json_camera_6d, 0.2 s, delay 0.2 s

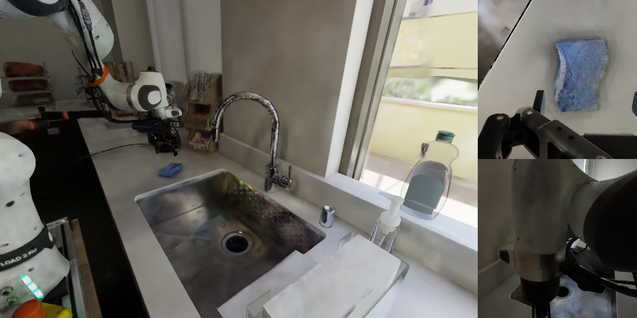R -318 -20 978, 3 89 46, -95 -12 28, 89. Camera 475, 0 -91 -41
{"arm": {"position": [-0.318, -0.020, 0.978], "rotation": [-0.306, 0.449, -0.839, -0.952, -0.120, 0.283], "gripper": 0.089}}

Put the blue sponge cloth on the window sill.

{"arm": {"position": [-0.317, 0.031, 1.005], "rotation": [-0.305, 0.449, -0.840, -0.952, -0.121, 0.281], "gripper": 0.088}}
